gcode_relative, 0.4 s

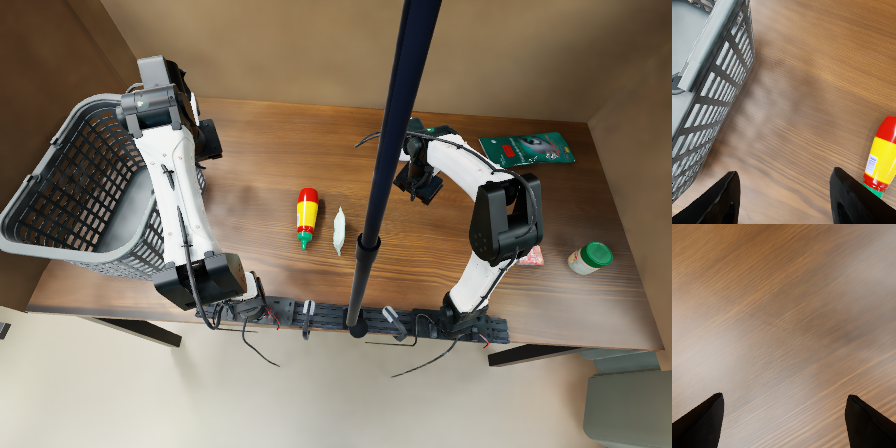R 331 -153 113, 14 -15 -98, -57 -82 4, 67. L 245 352 327, 42 18 -89, 40 -92 0, 46. Camera -188 46 881, 47 2 -88, 8 -100 2

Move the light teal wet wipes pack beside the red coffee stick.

T1 G91 G1 X-16.7 Y43.8 Z10.0 A0.3 B1.3 C7.9 S67.3
T2 G91 G1 X0.0 Y0.0 Z0.0 A0.0 B0.0 C0.0 S46.3
